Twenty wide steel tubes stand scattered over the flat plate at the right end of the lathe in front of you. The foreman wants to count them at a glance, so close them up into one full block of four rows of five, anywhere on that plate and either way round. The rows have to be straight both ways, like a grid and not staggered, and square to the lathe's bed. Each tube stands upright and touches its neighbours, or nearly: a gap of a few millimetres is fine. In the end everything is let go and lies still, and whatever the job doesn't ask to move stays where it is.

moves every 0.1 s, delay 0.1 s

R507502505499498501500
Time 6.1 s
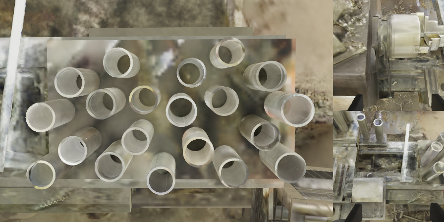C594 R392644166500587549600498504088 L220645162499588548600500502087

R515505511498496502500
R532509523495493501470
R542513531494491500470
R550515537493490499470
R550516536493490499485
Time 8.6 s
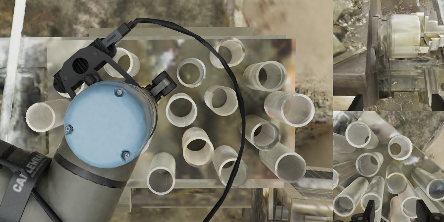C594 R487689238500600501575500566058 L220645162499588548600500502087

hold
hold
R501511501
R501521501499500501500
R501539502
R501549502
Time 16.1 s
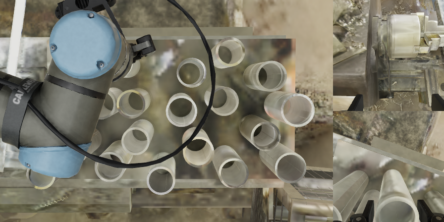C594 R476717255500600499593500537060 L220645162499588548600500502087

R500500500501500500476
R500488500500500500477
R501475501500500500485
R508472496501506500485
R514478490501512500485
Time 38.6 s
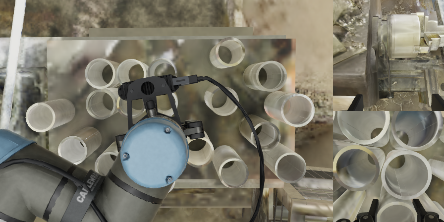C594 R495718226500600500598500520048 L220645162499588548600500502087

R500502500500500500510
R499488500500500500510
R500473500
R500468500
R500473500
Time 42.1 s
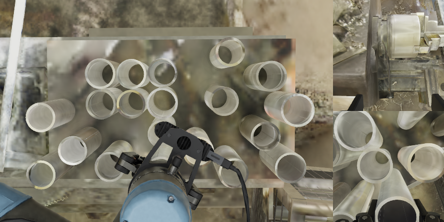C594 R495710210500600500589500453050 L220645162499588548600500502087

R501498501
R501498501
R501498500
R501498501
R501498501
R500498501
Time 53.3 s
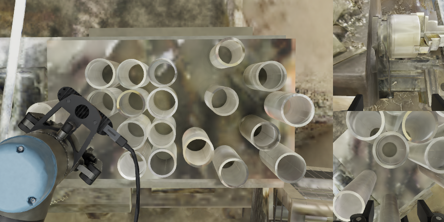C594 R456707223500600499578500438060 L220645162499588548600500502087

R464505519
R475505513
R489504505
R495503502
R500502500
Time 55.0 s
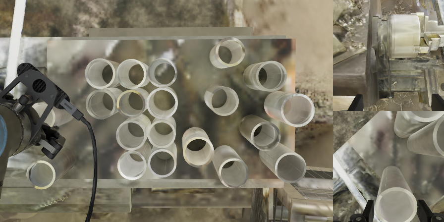C594 R442716229500600499578500438060 L220645162499588548600500502087

R500502500501500500476
R500486500500500500477
R500475501500500500486
R508470498501500500486
R516475494501501500486
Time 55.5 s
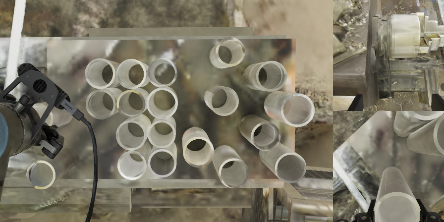C594 R442714229500600499578500438051 L220645162499588548600500502087

R535484485501503499490
R548491479501505499490
R553496480501505499490
R546497486501505500490
R532497496501503500490
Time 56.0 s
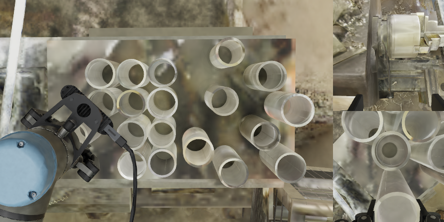C594 R460710222500600499574500433051 L220645162499588548600500502087

R522498500
R510498504
R505498502
R501498501
R500498501
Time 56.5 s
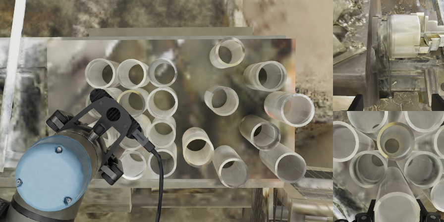C594 R467710222500600500573500432051 L220645162499588548600500502087

R500498501
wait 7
R501514500
R502528501
R502530500
R502521499
R501511499
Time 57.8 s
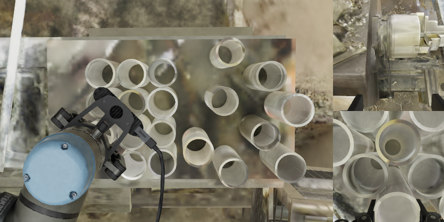C594 R468716222500600501573500432051 L220645162499588548600500502087

R501510499
R500506499499501500514
R500504499499501500509
R500484499499501500509
R500466499
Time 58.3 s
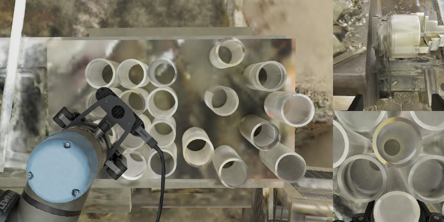C594 R468718222500600500573500431059 L220645162499588548600500502087

R491468493
R483485488
R464497475
R452496468
R447499464
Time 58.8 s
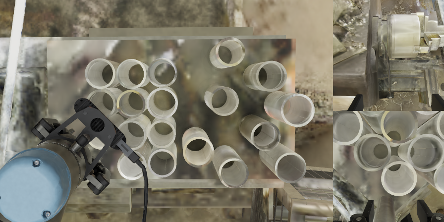C594 R459708217500600500572500431060 L220645162499588548600500502087

R452503468
R466506477
R477505485
R490504493
R495503496
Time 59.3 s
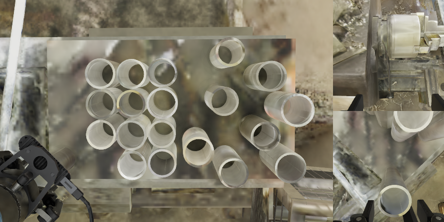C594 R443708205500600500572500431060 L220645162499588548600500502087

R500502499
R500502499
R500502499
R500502499
R500502499
R500502499
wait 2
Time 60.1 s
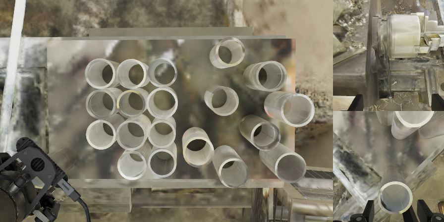C594 R442709205500600500572500431060 L220645162499588548600500502087

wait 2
R500511500
R500522500
R500527500
R500525500
R500512500500500500476
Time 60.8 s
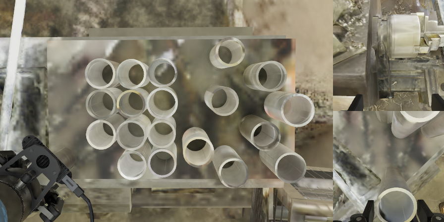C594 R442716205500600500572500431060 L220645162499588548600500502087

R500502500500500500476
R500485500500500500476
R500475501500500500485
R509471503501500500485
R517476504501500500485
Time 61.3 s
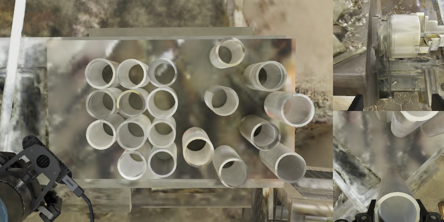C594 R442714204500600499572499431051 L220645162499588548600500502087

R537486506
R550494507
R554499507
R547499507
R533499505
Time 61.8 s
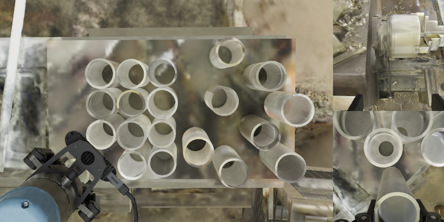C594 R460710207500600500572500431051 L220645162499588548600500502087

R523498504
R510498502
R504498502
hold
hold
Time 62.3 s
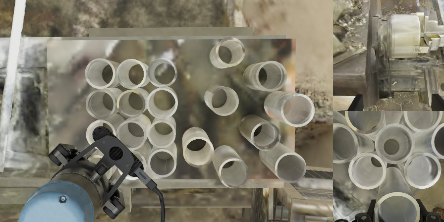C594 R468710209500600500572500431051 L220645162499588548600500502087

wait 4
R501512501
R502526501
R502528501
R501520500
R501510500
R500509499
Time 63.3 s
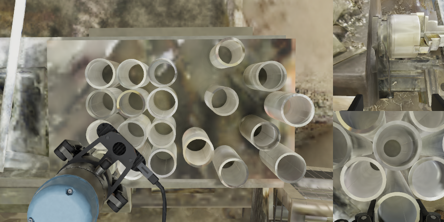C594 R468717210500600500572500431051 L220645162499588548600500502087

R500505499500500500514
R500503499500500500511
R500483499500500500511
R500465499499500500505
R510468501499504500500
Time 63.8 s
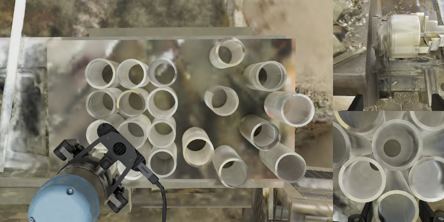C594 R468718210500600500572500431063 L220645162499588548600500502087

R520485503500509500500
R542496505500520500500
R557495507500527501500
R567497509499531501500
R567501509499531501500
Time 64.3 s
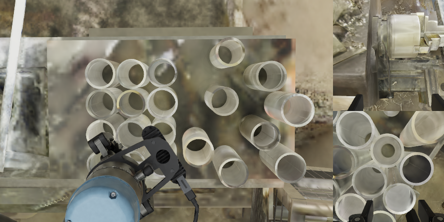C594 R485707213500600500552500415062 L220645162499588548600500502087

R560506508499529500500
R556509507500527500500
R539509505500518500500
R527508503500512501500
R510506501499505501500
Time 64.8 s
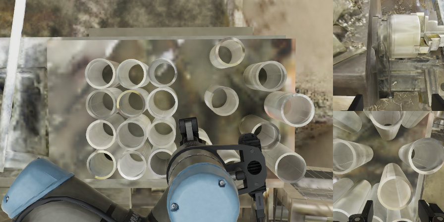C594 R509708217501600501515500401062 L220645162499588548600500502087

R505504500499503501500
R500503499
R500503499
R499504499
R499503499
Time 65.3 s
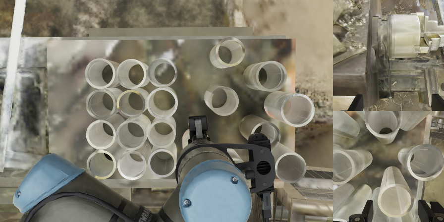C594 R511708217500600500512500401062 L220645162499588548600500502087

R500502499
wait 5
R500512500
R500523500
R500527500
R500524500
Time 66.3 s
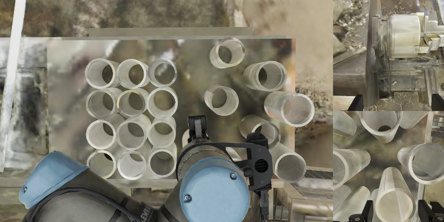C594 R511714217500600499511500401062 L220645162499588548600500502087

R500512500500500500476
R501502501500500500476
R501485501500500500476
R501476501501500499484
R498472510501500499484
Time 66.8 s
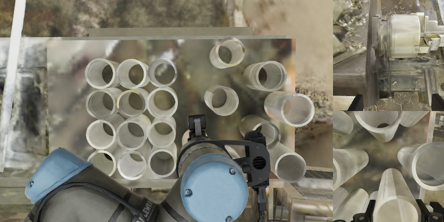C594 R511717217499600499511499401055 L220645162499588548600500502087

R496473519501500499484
R494483523
R495494519
R497498511
R499497506
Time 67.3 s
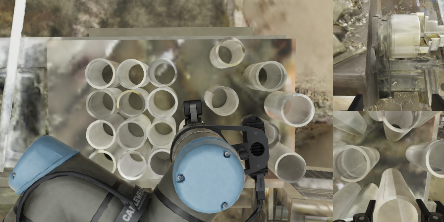C594 R509710224500600499511499401055 L220645162499588548600500502087

R500497501
R500497501
R500497501
R500498501
R500498500
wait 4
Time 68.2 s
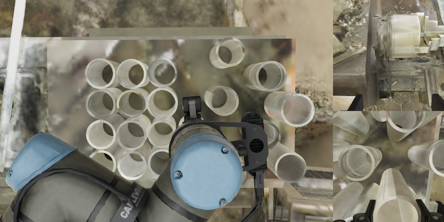C594 R509709224500600500511500401055 L220645162499588548600500502087

R499514500
R498528501
R497528501
R498520501
R499512500
R499510500
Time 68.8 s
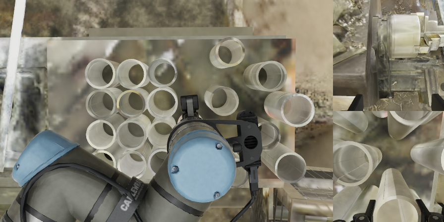C594 R508717225500600500511500401055 L220645162499588548600500502087

R500506500500500500514
R500504500500500500507
R500488500500500500507
R499472499
R500467499
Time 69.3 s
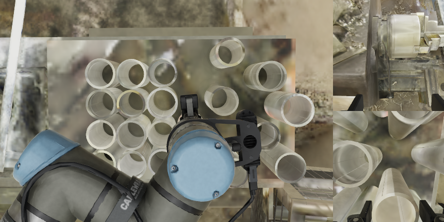C594 R508716225500600500511500401063 L220645162499588548600500502087

R500475499
R509487508500492497500
R517493516500483494500
R532501531502470489500
R539507539504462486500
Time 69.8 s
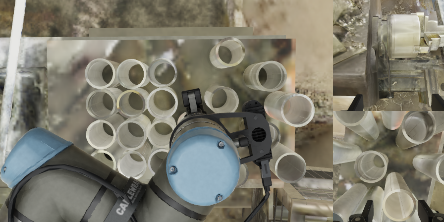C594 R512706229506600502525501403062 L220645162499588548600500502087

R535509534505467488500
R523510523503477492500
R510508509501490498500
R505506503500496499500
R500505499
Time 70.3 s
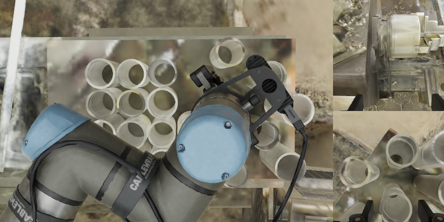C594 R523708241517598513560500420062 L220645162499588548600500502087

R500505499
R499502500
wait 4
R500509500
R500517500
R501522500
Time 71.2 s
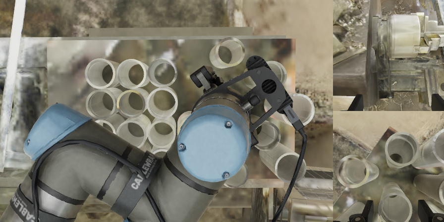C594 R523710241517598512560500420062 L220645162499588548600500502087

R500524500
R500519500
R500515500
R501507500500500500473
R501503500500500500473
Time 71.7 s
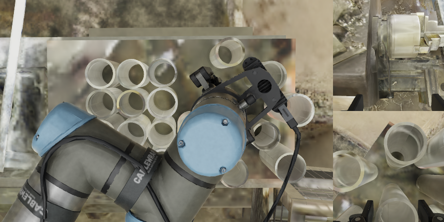C594 R523717241517598512560500420062 L220645162499588548600500502087

R501490500500500500474
R500479500500500500485
R493474502500497500485
R486474503500495500485
R474483503501490500490
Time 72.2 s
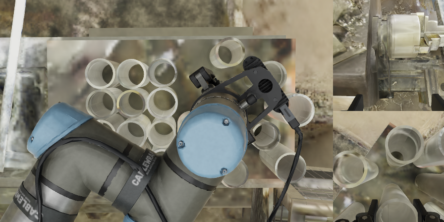C594 R522712241516598512561499421050 L220645162499588548600500502087

R468491501501488500490
R472497500501489500490
R481495500501492499490
R492496500501496499490
R497496500
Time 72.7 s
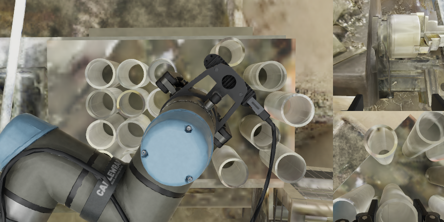C594 R511710240514598514572500431050 L220645162499588548600500502087

R501496501
R501496501
R501497501
R501498501
hold
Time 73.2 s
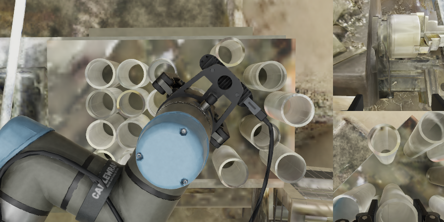C594 R510709240514598515573500431050 L220645162499588548600500502087

hold
hold
R499514499
R497527498
R497529497
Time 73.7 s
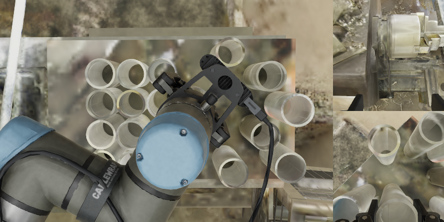C594 R510709241515598515573500431050 L220645162499588548600500502087

R498520498
R499512500
R499510500
R499507500499500501514
R499505500499500501509
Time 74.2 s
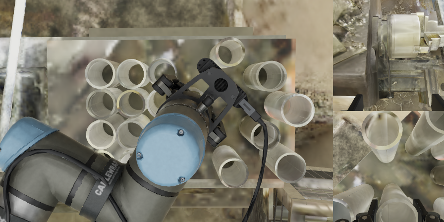C594 R510717240515598516573500431050 L220645162499588548600500502087

R499485500499500501509
R499467499
R505470506501500499500
R510485514502499498500
R523497530504497495500
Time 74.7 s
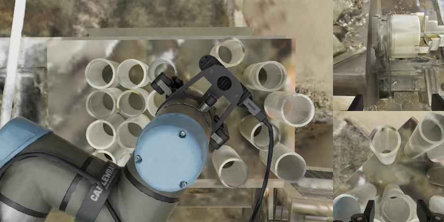C594 R511708241515598516573500432059 L220645162499588548600500502087

R531499541506495494500
R534503545507495493500
R530508541506495494500
R521510529504497496500
R515510519502498498500
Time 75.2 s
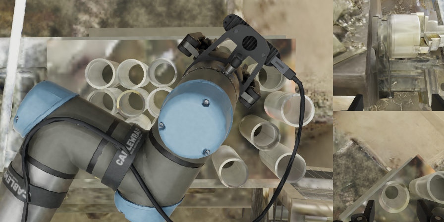C594 R523706260522593528578500437059 L220645162499588548600500502087

R506508507
R502507503
R499506499
R499505499
R499506499
R500505499
